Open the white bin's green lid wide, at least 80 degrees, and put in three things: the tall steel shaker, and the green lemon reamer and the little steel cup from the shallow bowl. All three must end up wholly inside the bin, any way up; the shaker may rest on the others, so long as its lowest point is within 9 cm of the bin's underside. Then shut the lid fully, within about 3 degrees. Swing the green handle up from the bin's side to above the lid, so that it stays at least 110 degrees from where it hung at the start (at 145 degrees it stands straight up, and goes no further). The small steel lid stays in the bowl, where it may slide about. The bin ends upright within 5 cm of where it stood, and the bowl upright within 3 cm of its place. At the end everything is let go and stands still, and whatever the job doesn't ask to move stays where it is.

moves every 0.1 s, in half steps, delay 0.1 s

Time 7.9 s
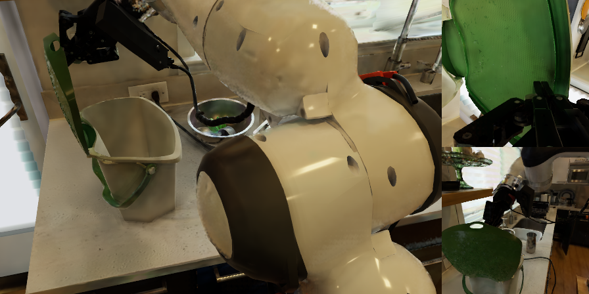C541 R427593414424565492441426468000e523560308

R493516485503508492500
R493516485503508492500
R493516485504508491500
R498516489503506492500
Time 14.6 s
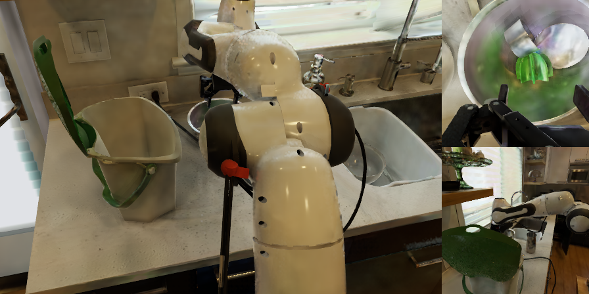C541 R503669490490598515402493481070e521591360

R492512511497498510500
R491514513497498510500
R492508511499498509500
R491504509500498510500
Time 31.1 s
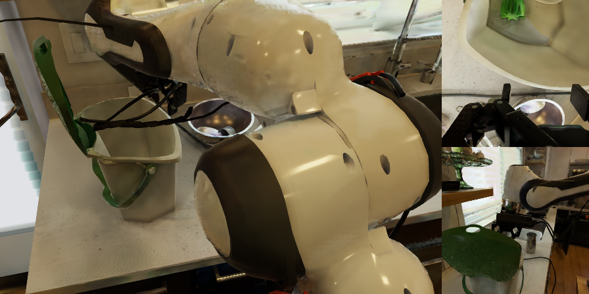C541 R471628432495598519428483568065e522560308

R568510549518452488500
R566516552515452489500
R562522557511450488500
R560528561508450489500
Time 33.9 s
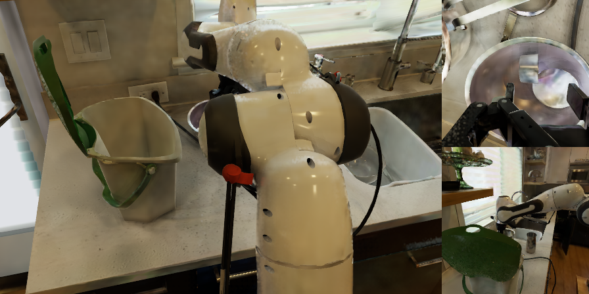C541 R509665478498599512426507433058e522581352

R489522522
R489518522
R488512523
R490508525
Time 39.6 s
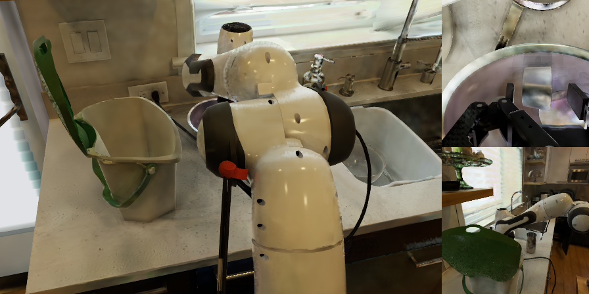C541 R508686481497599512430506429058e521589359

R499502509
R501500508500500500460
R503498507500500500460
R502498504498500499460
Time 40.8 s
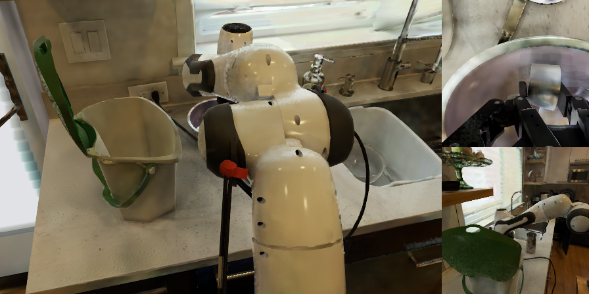C541 R507687483497599512430506429032e521591360

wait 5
R502470494
R503438490
R502394484500504500490
R502358477502506501490
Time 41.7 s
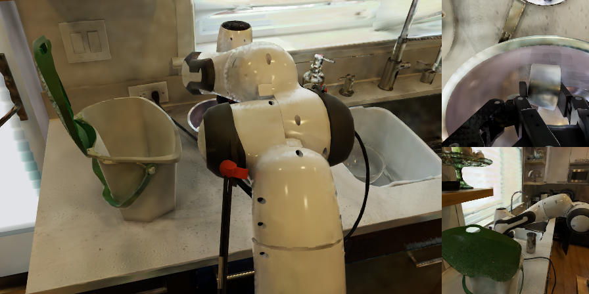C541 R507684482497599511430506429032e521589359

R497348463506520505490
R495354449509532509490
R490382439511542513490
R487408426511548513490
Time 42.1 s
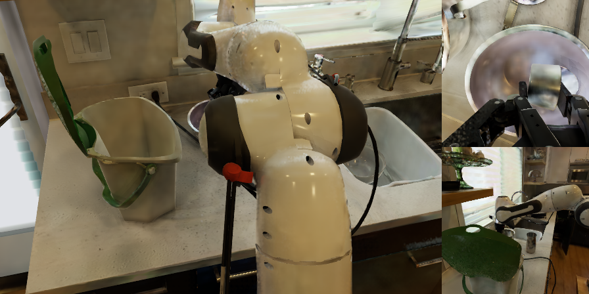C541 R507663480496599515424507436032e522582352

R482426423511550515490
R479434423513552517490
R477438422513552517490
R477440422513552517490
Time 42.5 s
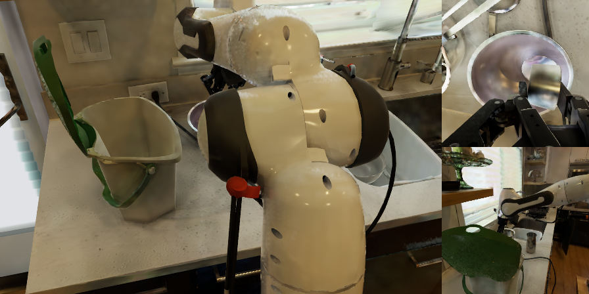C541 R504650472495598520410504456032e522572340

R473444421511554515490
R470448422510554517490
R466454424508554516490
R463458424507554515490
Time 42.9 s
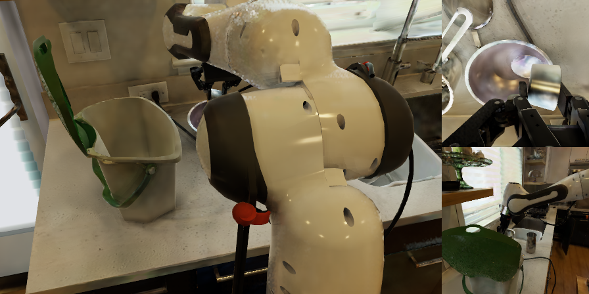C541 R498642462494597525402498480032e522566328

R461460425505554514490
R456462424505554514490
R453464424504552515490
R452466423503552517490
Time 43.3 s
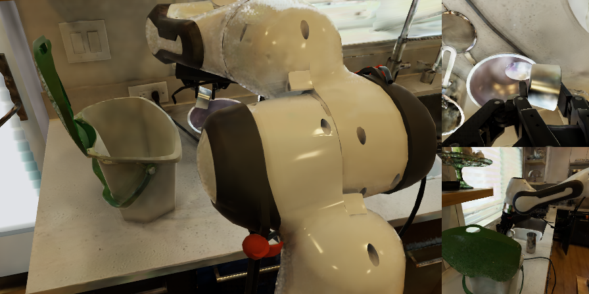C541 R491635453495596527400493507032e523562319

R451468425501552516490
R452470426498552516490
R449476431497552515490
R448480438495552516490
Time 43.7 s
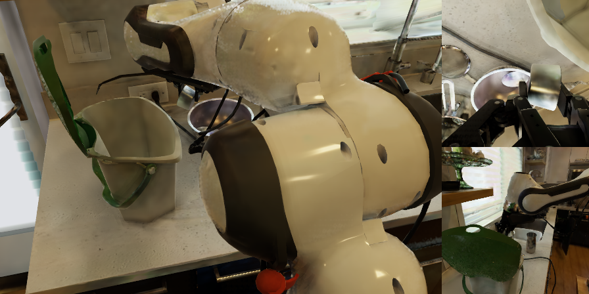C541 R483630444495596528406486532032e523560311

R443488449493552517490
R440494457489550519490
R435502470484550518490
R430504481483548520490
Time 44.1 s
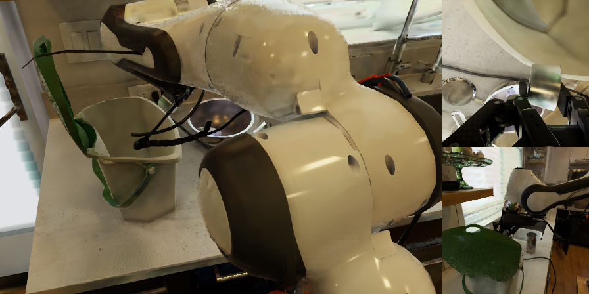C541 R474628437495596526418481554032e523560308

R420510491481548523490
R414518500478546526490
R419542503478542524490
R428560505479538519490
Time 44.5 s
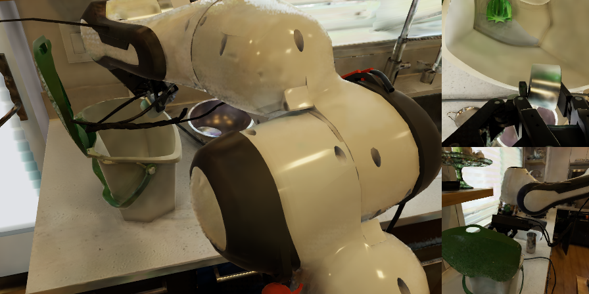C541 R464629434492598520435480573032e521561311

R445576505482530514490
R460586504486522509490
R471588506489516509490
R478590506491512509490
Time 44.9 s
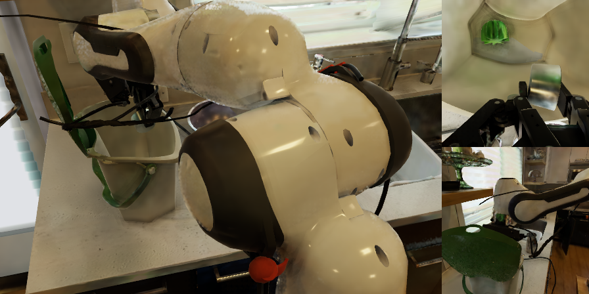C541 R458641434491599513446485583032e518563318

R483594503493512510490
R486596499493512510490
R488596496493510510490
R491594496493510510490
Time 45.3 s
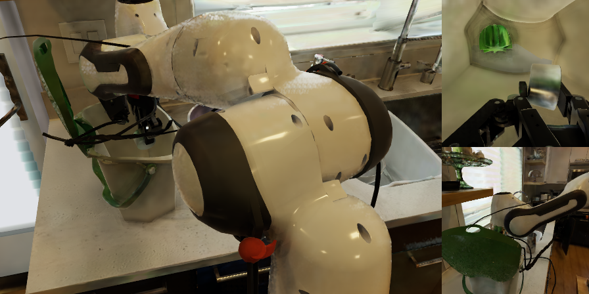C541 R457655435492599509449488585032e516565323

R495592496491510509490
R497588498491510506490
R497562500494510505490
R497554500494508505490
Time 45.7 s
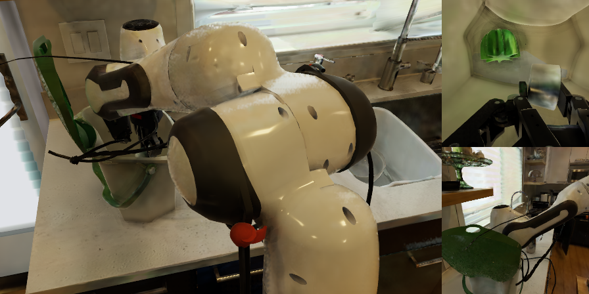C541 R457668434492600504450493586032e514567328

R500548500495508504490
R500544500493508503490
R499536502495508504490
R499532502496508502490
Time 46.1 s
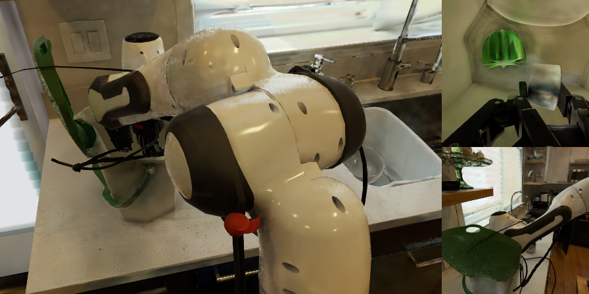C541 R458675433494600500451497587032e513568331

R499528504498506503490
R498524506498506503490
R498524506499506502490
R498522506499506502490
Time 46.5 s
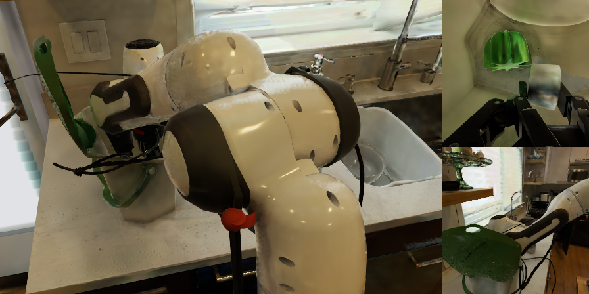C541 R458679432495600498452499588031e513570333

R497522508499506502490
R499520509
R497514510
R496508512
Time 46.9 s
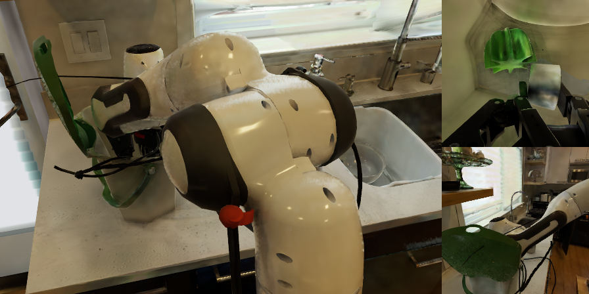C541 R458682431495600496452501588031e512570334

R496504512
R496502512
R496502512
R496502512
R496504509500504503517
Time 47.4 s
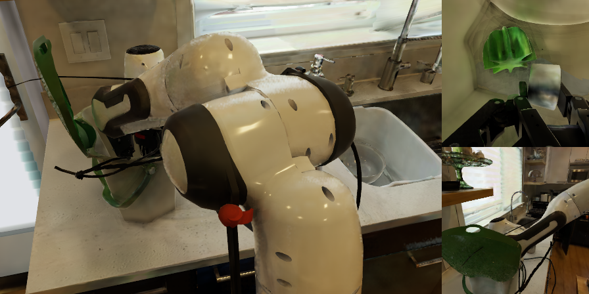C541 R459682432495600497453501588031e512571334

R494504505499502502517
R493502503499502502517
R493500500499502502510
R495500496
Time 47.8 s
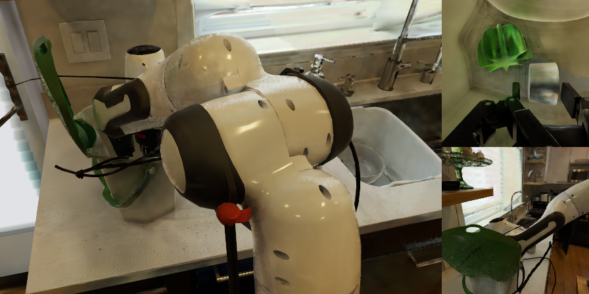C541 R458683433495600497454500589047e512571335

hold
hold
hold
hold
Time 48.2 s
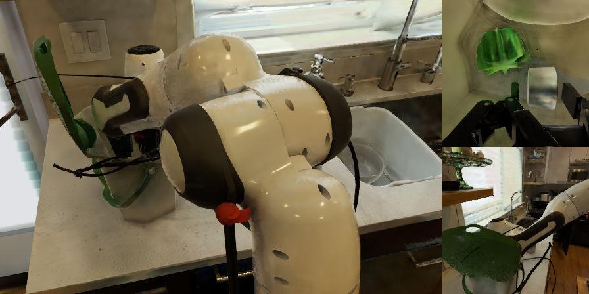C541 R458683433494600497454500589048e512571335

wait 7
R499470502505498504500
R495440504510498507500
R493406507515496511500
R491380506519496511500
R493360503520494510500
R498350496519490504500
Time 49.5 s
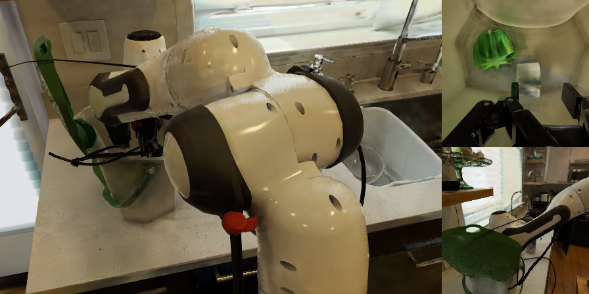C541 R456671435490599504454492589048e513568330

R500344490516488502500
R502340487513488499500
R514344491511488498500
R525350493511488498500
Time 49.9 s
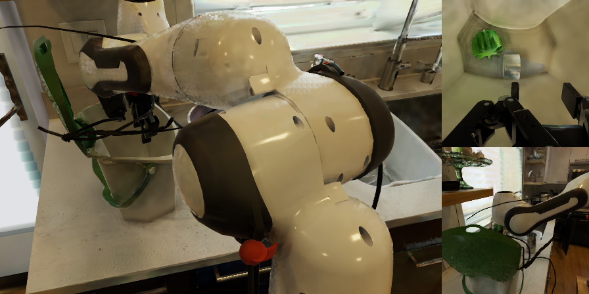C541 R455648435487598512451483586048e517564321

R552384496514488495500
R576416498513490492500
R597454499514492488500
R608476497514494483500
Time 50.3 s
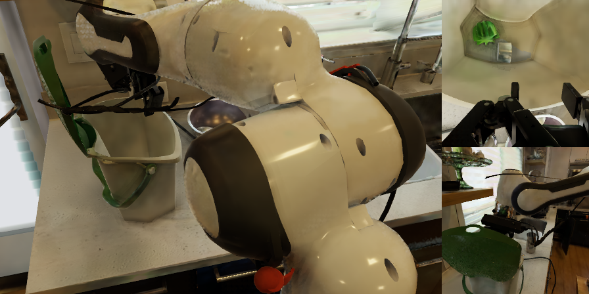C541 R460630435485597518448477582048e520561314

R615492492514494483500
R614496489516494485500
R614496489515494486500
R615496487515494486500
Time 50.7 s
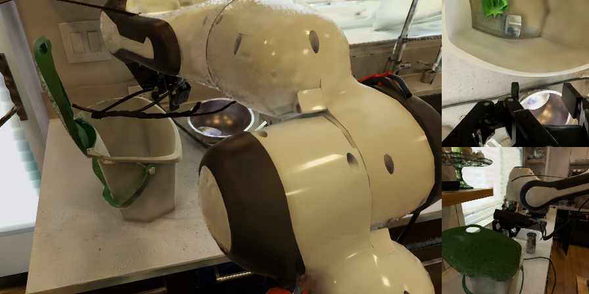C541 R474627436490597522445476580048e524560308

R614498486511494488500
R612502485508494489500
R611504486505496489500
R611508486503496490500
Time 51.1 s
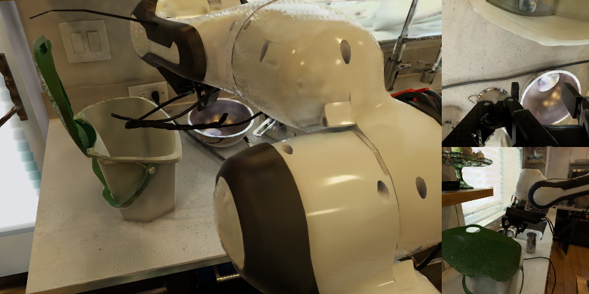C541 R489627435492597525444475579048e527559302

R610510488499496492500
R608510487497494493500
R608510484495494494500
R606510480494494495500
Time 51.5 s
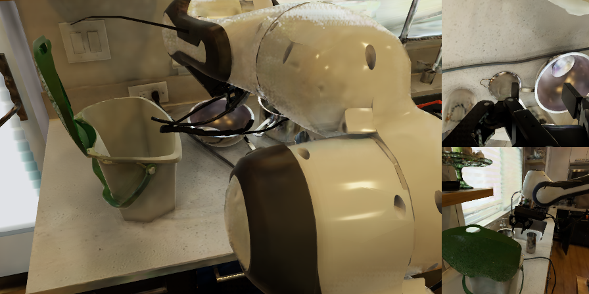C541 R505628435494597524442477578048e529559300

R602510478492494497500
R598510477492496497500
R595510477491496499500
R595510477491496499500
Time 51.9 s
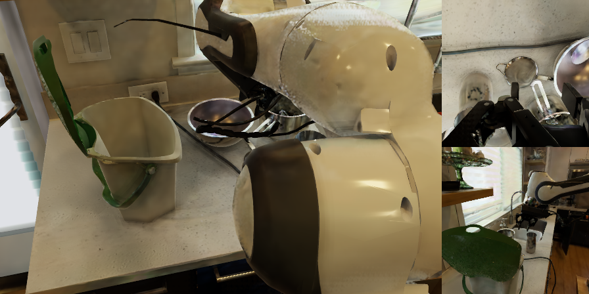C541 R520630433495598521441480579048e531559299

R597508479490494500500
R597508481490494500500
R595508485490494500500
R594506489490496500500
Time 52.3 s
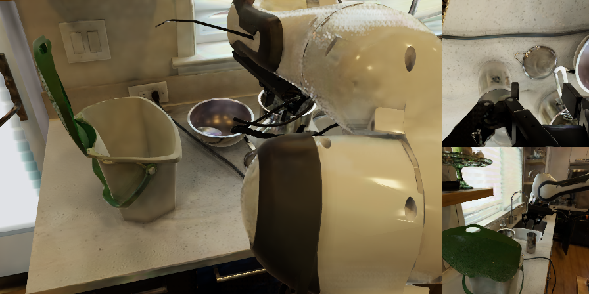C541 R535632430495598516440484579048e532559299

R596506493488496499500
R598506497488496499500
R596514500490496497500
R593522501490496497500
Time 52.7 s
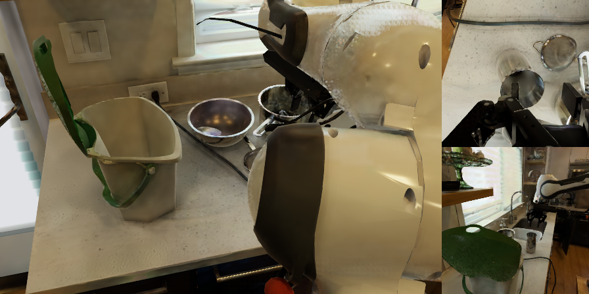C541 R549633428494599512440487579048e534559301

R565518502491496499500
R549530504493496500500
R534536505494496498500
R529540504494496498500
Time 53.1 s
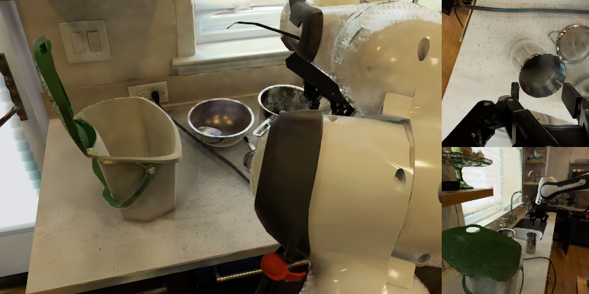C541 R558637428494599509439489579048e534559304

R526536504
R521534505
R518530506
R514528505
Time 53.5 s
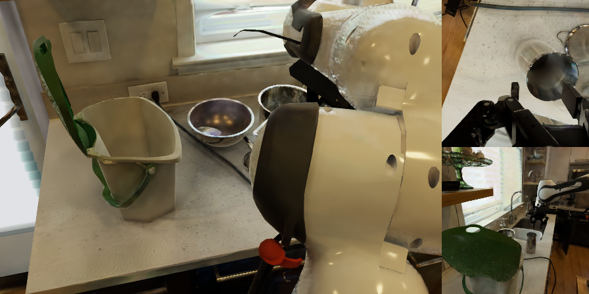C541 R561642427494600506438492578048e534560307

R512528504
R510526503
R510526503
R510526503
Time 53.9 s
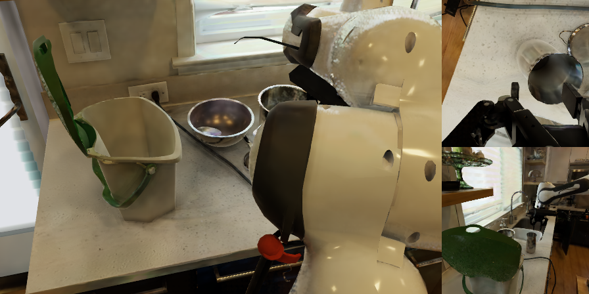C541 R561645428494600506438492578048e534560308

R510520503
R512514501
R512510501
R510506503
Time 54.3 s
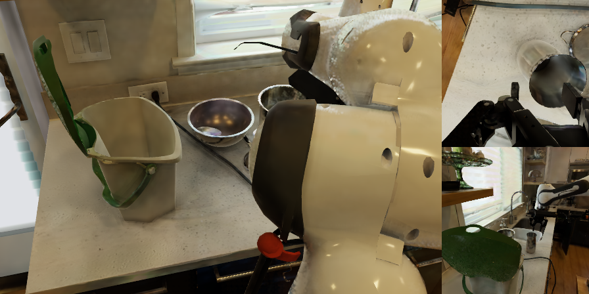C541 R561647428494600506438492578048e534560309

R510506503
R509506501
R507506500
R504504501
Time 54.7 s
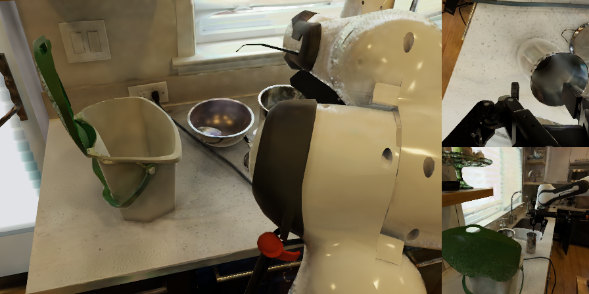C541 R562647428495600506438492578048e534560309

hold
hold
hold
hold
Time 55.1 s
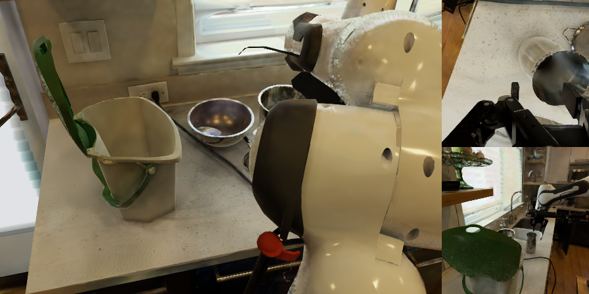C541 R562648428495600507438491578048e534560309

hold
hold
hold
R502522501
R502540504
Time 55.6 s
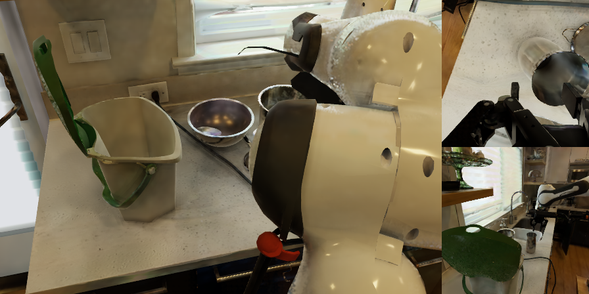C541 R562648428495600507438491578048e534560309

R503540502
R502542501
R500536500
R500532500
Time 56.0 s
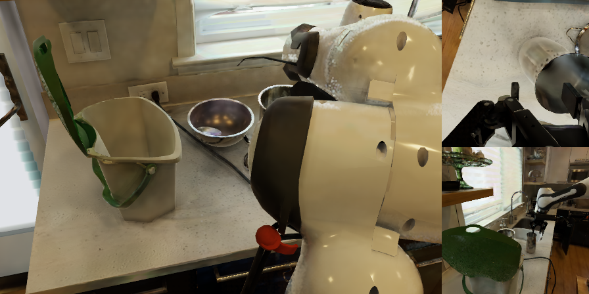C541 R563654428495600507438492578048e534560311

R500522500
R501520498
R500518497
R500518497
